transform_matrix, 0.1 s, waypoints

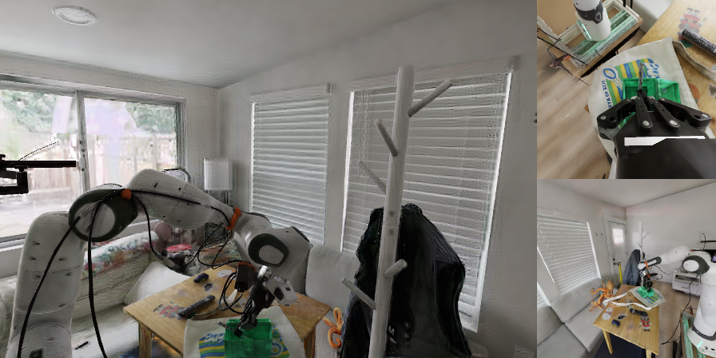R 436 -142 67, -38 33 -86, 68 73 -1, 6. Camera -48 -728 622, 70 70 -13, 71 -71 3
matrix: -0.627 0.680 -0.379 0.436 0.593 0.733 0.335 -0.142 0.505 -0.014 -0.863 0.067; gripper: 0.006

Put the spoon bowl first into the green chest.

matrix: -0.631 0.680 -0.374 0.437 0.593 0.733 0.332 -0.142 0.500 -0.012 -0.866 0.062; gripper: 0.000
